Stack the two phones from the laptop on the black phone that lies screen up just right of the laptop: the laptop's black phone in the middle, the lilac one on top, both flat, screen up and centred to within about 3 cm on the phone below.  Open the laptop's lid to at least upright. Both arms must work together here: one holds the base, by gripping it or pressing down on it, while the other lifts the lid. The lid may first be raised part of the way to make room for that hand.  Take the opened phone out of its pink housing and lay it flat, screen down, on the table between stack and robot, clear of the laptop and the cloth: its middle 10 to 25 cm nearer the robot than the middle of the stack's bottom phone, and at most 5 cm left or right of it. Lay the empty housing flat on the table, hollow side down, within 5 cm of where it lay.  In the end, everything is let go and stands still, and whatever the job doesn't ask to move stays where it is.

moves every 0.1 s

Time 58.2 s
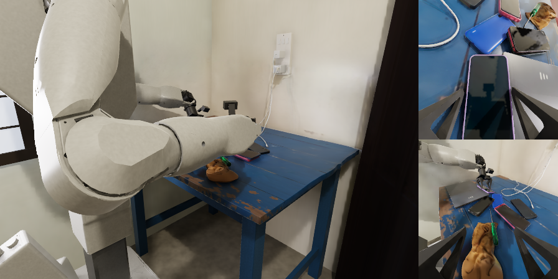C518 R513565467482532593598500519088e460536329 L486597571535574443440471425089e374541551

L499503499
hold
hold
hold
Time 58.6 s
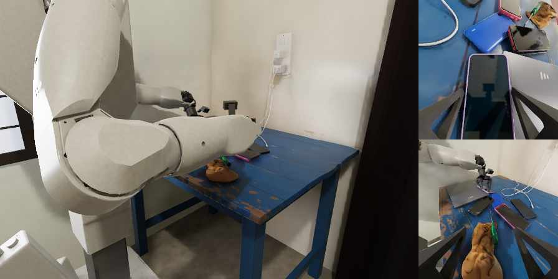C518 R513565467482532593598500519088e460536329 L486597571535574443440471425089e373541551

L500500501500500500460
L500500501500500500460
L500500500500500500460
L500500501500500500460
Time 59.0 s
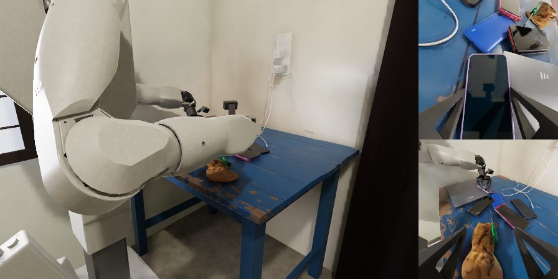C518 R513565467482532593598500519088e460536329 L486597571535574443440471425082e373541551

L500500501500500500460
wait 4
L506489499
L512479499
L524472482501511497490
L538463466502522493490
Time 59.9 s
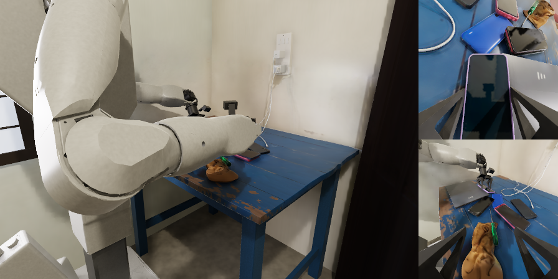C518 R513565467482532593598500519088e460536329 L489594568529575441434471431082e377540552

L538464454502528490490
L528472450502530489490
L509484452502531490490e518489506
L500491456502531491490e512489508
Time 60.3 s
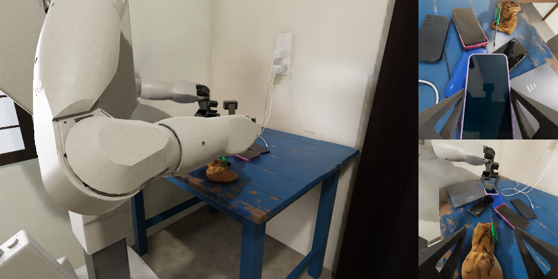C518 R513565467482532593598500519088e460536329 L498586549515574434409483461082e388537552

L495492459502531492490
L498489461502530491490
L501488457502530490490
L502489451502531490490e518486507
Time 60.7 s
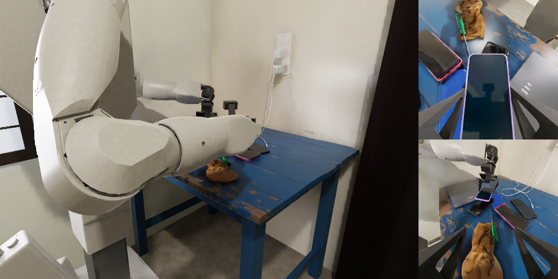C518 R513565467482532593598500519088e460536329 L493587531491576436401495509082e392535552

L500494453502530491490e518483509
L500493462502528491490
L506501482501515493490
L505515492500505497490e510491504
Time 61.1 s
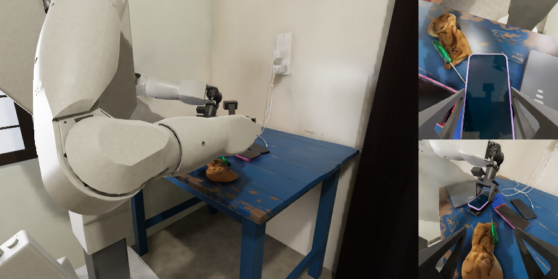C518 R513565467482532593598500519088e460536329 L493587518479579442408504539082e397533553

L501518496e507488508
L500509503
L505499507
L505500505e505487509
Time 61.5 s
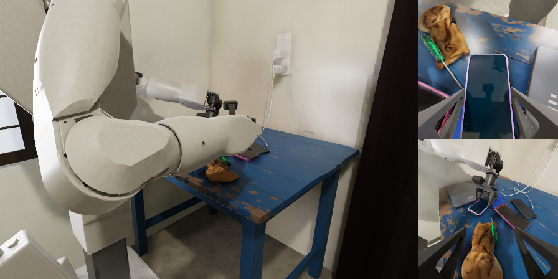C518 R513565467482532593598500519088e460536329 L493594517478578442408504539082e399530554

L502500500500500499514e504488509
L502496502501501500509
L502496502500500500508
hold
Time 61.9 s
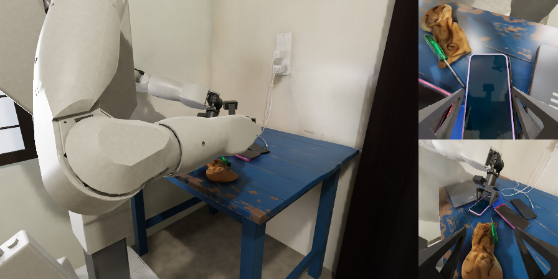C518 R513565467482532593598500519088e460536329 L494594517479579442408504539089e400527556

hold
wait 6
L500490500
L500479500
L508469497500495499500
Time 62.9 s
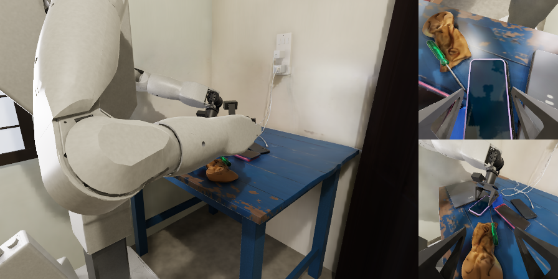C518 R513565467482532593598500519088e460536329 L493590516478578441408504539089e400526557

L518462496501490499500e503478516
L532475489500481500500e510484508
L546488484500473500500
L550497479499470500500
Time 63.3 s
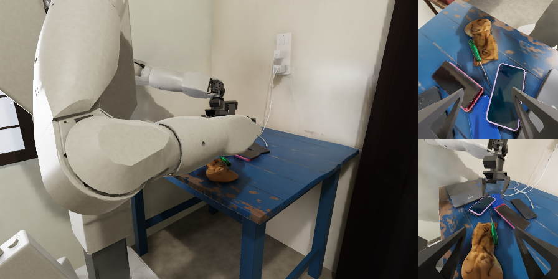C518 R513565467482532593598500519088e460536329 L509579513499578438400505507089e403522559

L545504470498472502500
L544504468498472502500
L545502470498472501500
L547499472497471501500e513524468
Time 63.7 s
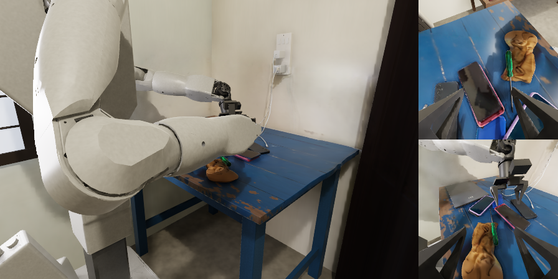C518 R513565467482532593598500519088e460536329 L528579503524577441406503465089e408529551

L547500472497471501500e515527462
L542505469497473501500
L538508468498475502500
L524520475498485501500
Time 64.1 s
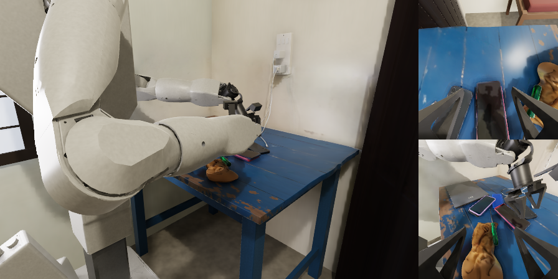C518 R513565467482532593598500519088e460536329 L546580494545576453427502432089e414537537

L512530483498493501500
L503531494
L499530502
L500516501
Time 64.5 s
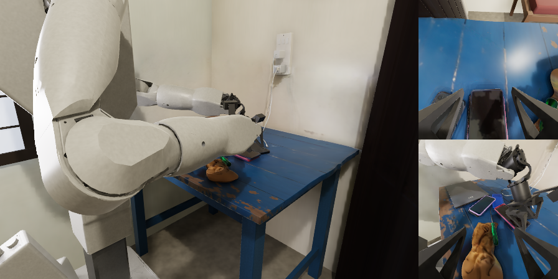C518 R513565467482532593598500519088e460536329 L548590492546576453430499429089e415541530

L501505500
L501500498
L501498498
L501498499
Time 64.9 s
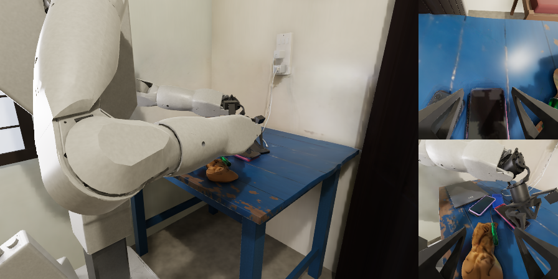C518 R513565467482532593598500519088e460536329 L547592492546576454430498428089e415541530

L501500499
hold
hold
hold
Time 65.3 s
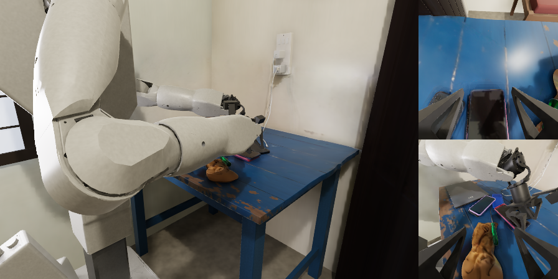C518 R513565467482532593598500519088e460536329 L548592492546576454430499429089e415541530

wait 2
L498505500
L497510501
L497514500
L497516500
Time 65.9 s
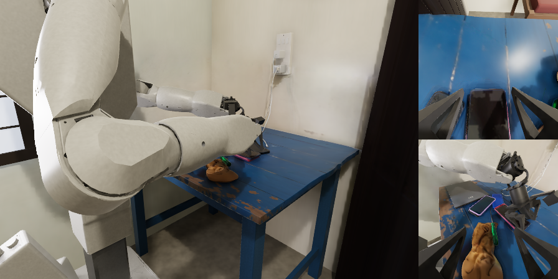C518 R513565467482532593598500519088e460536329 L548594492547575454430499429089e415542529

L498511499
L499504498
hold
hold
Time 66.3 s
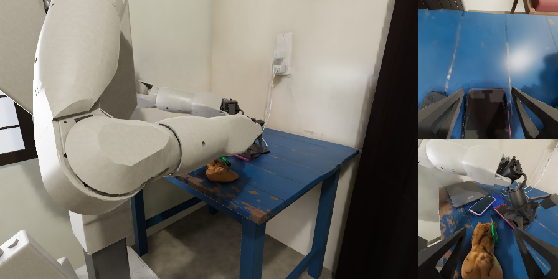C518 R513565467482532593598500519088e460536329 L547596492546576454430499428089e415542529

hold
L499503501
L499505503
L499504502
L499503501
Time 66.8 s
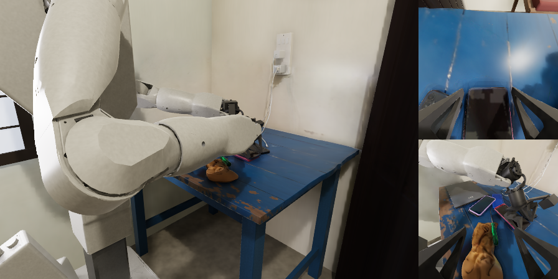C518 R513565467482532593598500519088e460536329 L547597493547576454430499428089e415542529

hold
hold
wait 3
L499501500500500500460
L499501500500500500460
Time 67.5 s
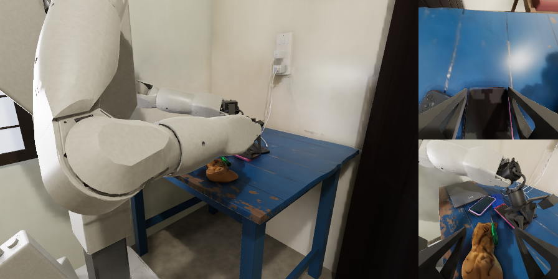C518 R513565467482532593598500519088e460536329 L547597493546575454430499429075e415542529

L499500500500501500460
L499500500500500500460
L500500500500500499460
hold
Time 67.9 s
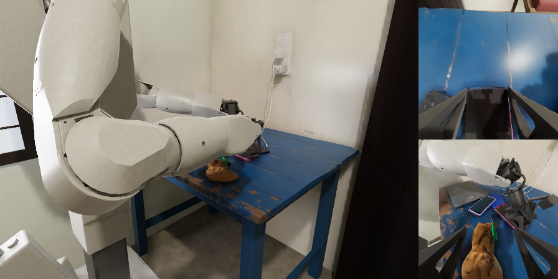C518 R513565467482532593598500519088e460536329 L547597493547575454430499429075e415542529

hold
hold
hold
R500498501502500501500 L500488500
R501495502505499502500 L500477500
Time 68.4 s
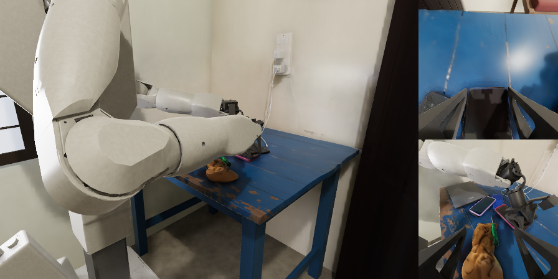C518 R513564467481531593598501520088e460536329 L546596491546575453430499429075e414542529

R503490504510497503500 L499453505495501496490
R505486506514496504500 L498435511490501492490
R507481509517496506500 L496426521484501486490
R507479510519495507500 L491431524480502483490
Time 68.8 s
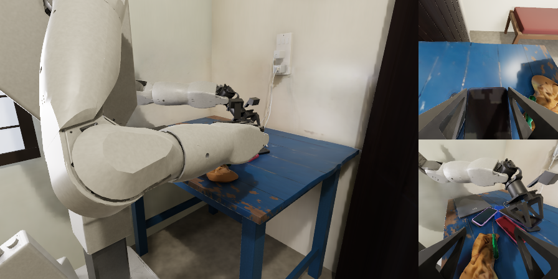C518 R514558468472510596596503527088e460540334 L546570495555559440428497431075e408542534

R507478511521495507500 L481446516477503483490e467516500
R508478511521495507500 L474462507477503483490e466523489
R508478511521495507500 L470472497474504483490
R508477511521495507500 L468474490473505482490
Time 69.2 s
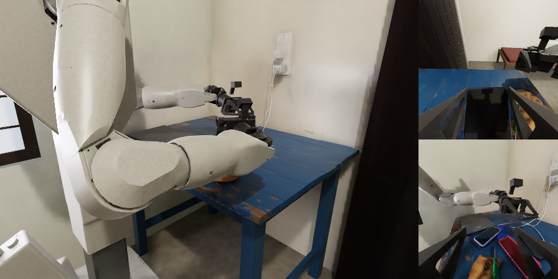C518 R516551470465482592593504536088e460547342 L537554499561525425424494436075e396549533

R509477511521495507500 L470472494474504482490
R508477511520495507500 L471469498474503481490
R507479512519495506500 L472470497474503481490
R505480513519495506500 L473467495474504480490
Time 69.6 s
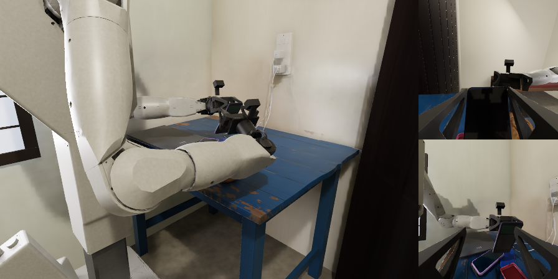C518 R518541474461451578589502546088e461555357 L523542498556474421417493444075e386558520

R501486518514497504500 L473467494474504481490
R496491522509498503500 L474468496474503481490e501515453
R490497524505499501500 L476470497475503482490e504513453
R488501525 L479472496476503484490
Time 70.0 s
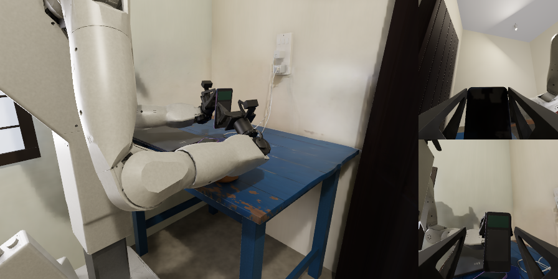C518 R516539481460441571587499549088e461560367 L512529498539435435413498450075e386563505

R490502521 L485481494484503489490
R493501516 L490485498489501492490
R498500509 L496490502494500495490
R500499504 L499492505498499497490
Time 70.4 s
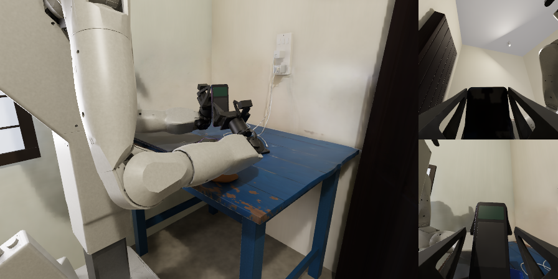C518 R513540486460441570587500549088e460561370 L508526495532424444412498453075e386565497

R501499502 L500495504
R501499502 L501495502
R501499502 L501495502
R501499502 L501495502
R500499502 L501495502
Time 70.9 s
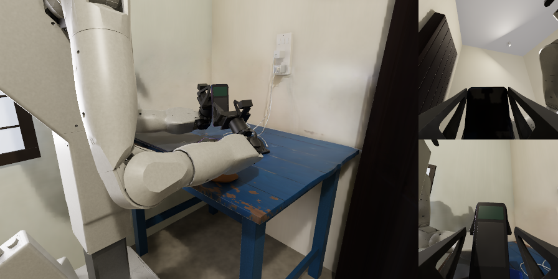C518 R513540487460441570587499549088e460561371 L508526496532424444412499452075e387564497

L500496502
L500497501
hold
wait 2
R498504507
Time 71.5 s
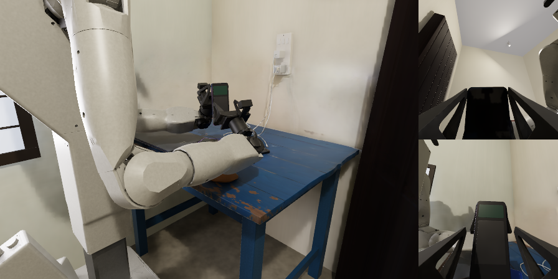C518 R513540487460441570587499548088e460561371 L508525496531423444412499452075e387564498

R496509513
R493507517
R490505518
R494502510
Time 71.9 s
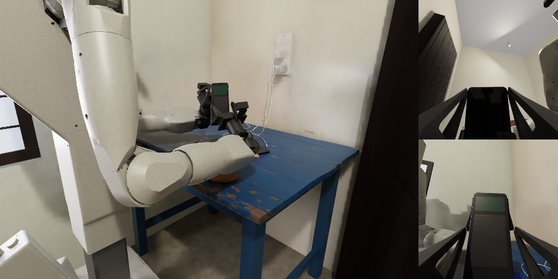C518 R510543493461441570587499549088e459563375 L508525496531423444412499452075e387564498

R499499504
hold
hold
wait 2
R500501499500500500460
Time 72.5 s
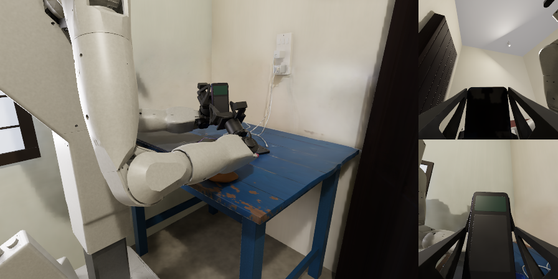C518 R510542494461440570587499549082e459563376 L508525496531423444412499452075e387564498

R500500499500500501460
R500500500500500501460
R500500500500500500460
R500500500500500500460
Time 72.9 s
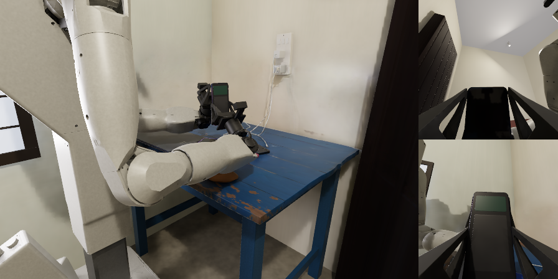C518 R510542494461440570587499549075e459563376 L508525496531423444412499452075e387564498

hold
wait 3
L500500500500500500516
L500500500500500500516
L500500500500500500514
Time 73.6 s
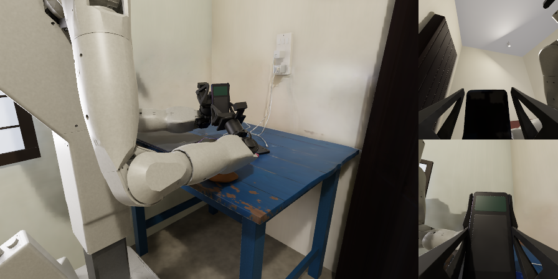C518 R510543494461441571587500548075e459563376 L508524496531423444412500452088e387564498

L500502500
L500503500
L500503500
L500502500
R505497490 L496500507
R510496480 L493499514
